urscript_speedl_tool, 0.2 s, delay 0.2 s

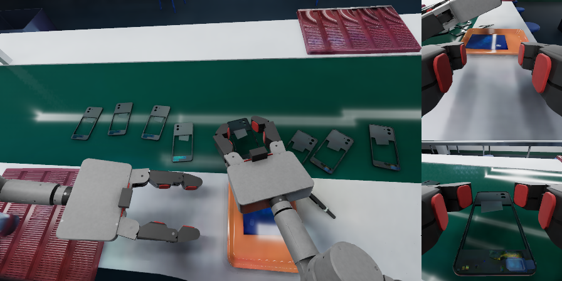R 41 546 363, -22 30 93, 97 2 23, 51. L -96 533 102, 92 39 -3, -5 4 -100, 106. Camera 615, -8 87 49, 100 10 0

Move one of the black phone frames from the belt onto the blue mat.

speedl(in_tool([0.000, -0.006, 0.000, 0.03, 0.00, -0.01]), a=5) # right
rq_move(158) # right
speedl(in_tool([0.000, 0.000, 0.000, 0.00, 0.00, 0.00]), a=5) # left
rq_move(0) # left
